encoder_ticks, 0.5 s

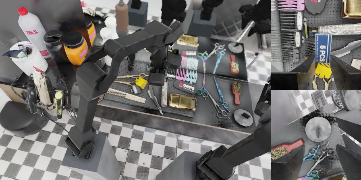R joints -34 97 80 -73 0 82, 252 -402 125, 0 0 -100, -90 44 0, 51. L joints -34 115 99 -64 1 56, 348 -10 108, 12 -11 -99, -99 0 -12, 21. Camera -119 13 709, 52 8 -85, 18 -98 1
1658,3154,2958,1219,2047,2978,51,1660,3358,3173,1317,2063,2687,21

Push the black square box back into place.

1658,3154,2958,1219,2047,2978,50,1549,3620,3459,1289,2054,2574,18
